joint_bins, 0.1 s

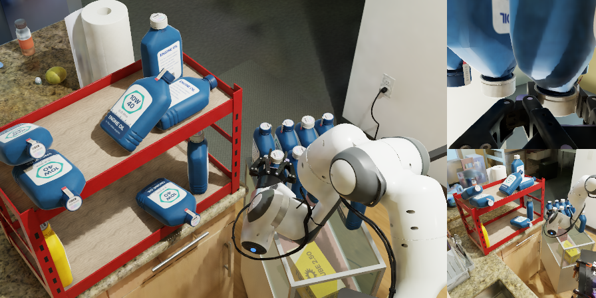R joints -58 42 24 -120 -138 95 154, 453 -546 74, 11 -99 1, 99 11 0, 41. Camera 198 617 1315, 24 -65 -72, -94 -35 0

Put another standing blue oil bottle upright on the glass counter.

128 128 128 128 128 128 128 22
